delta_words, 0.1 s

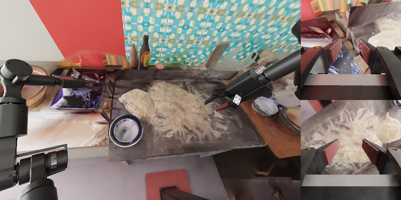R 360 441 291, -21 97 10, -89 -23 40, 59. L -295 565 495, 49 65 58, 85 -20 -49, 45. Camera 691, 8 82 57, 99 -10 0

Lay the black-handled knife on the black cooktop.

R right 0 open 2 L right 16 down 18 away 7 tipnear 3 ccw 7 tipright 12 close 3
